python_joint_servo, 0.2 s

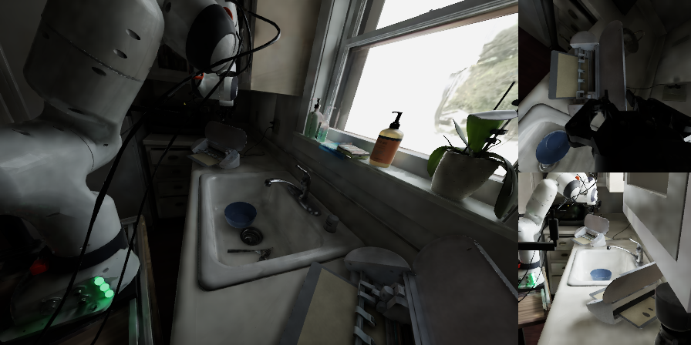R joints -26 34 73 -109 -37 153 131, 559 489 296, 30 53 -79, 86 20 47, 46. Camera 120 -421 441, 56 71 -42, 81 -58 11
arm.servo_j([-0.461, 0.597, 1.269, -1.898, -0.637, 2.674, 2.279])
arm.gripper.move(0.046)

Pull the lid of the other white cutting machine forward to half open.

arm.servo_j([-0.439, 0.598, 1.256, -1.891, -0.645, 2.662, 2.284])
